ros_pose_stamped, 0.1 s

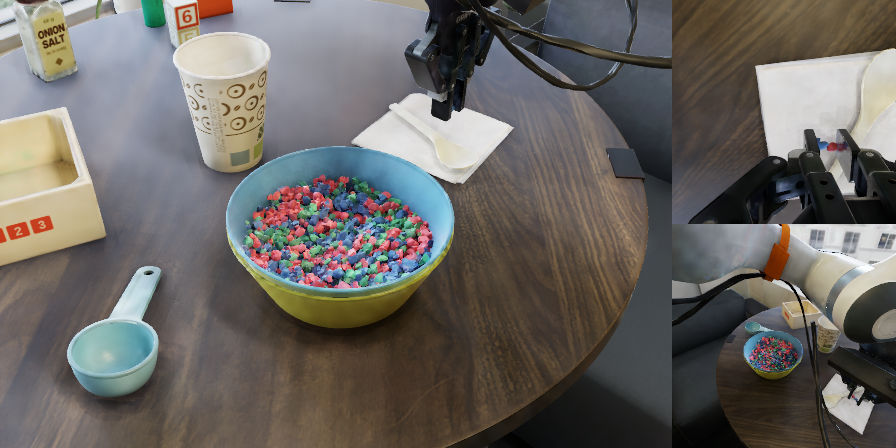R 663 -213 33, 0 0 -100, -15 99 0, 20. Camera 231 315 442, 57 -50 -65, -66 -75 0
pose: {position: {x: 0.6626, y: -0.2125, z: 0.0333}, orientation: {x: -0.075, y: 0.997, z: -0.001, w: 0.001}}
gripper: {position: 0.0204}

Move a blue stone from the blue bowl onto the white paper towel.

pose: {position: {x: 0.6625, y: -0.2128, z: 0.0336}, orientation: {x: -0.075, y: 0.997, z: -0.001, w: 0.001}}
gripper: {position: 0.0000}
